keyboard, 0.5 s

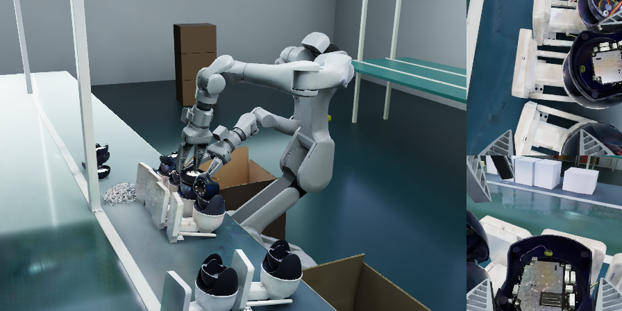R -144 696 1700, -63 40 -66, -75 -9 66, 95. L -164 623 1577, -26 96 10, 81 16 57, 56. Camera 875, 0 34 94, 100 0 0

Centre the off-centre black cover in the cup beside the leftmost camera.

R> x6 L> a15 f59 s39 k10 e13 l9 z6
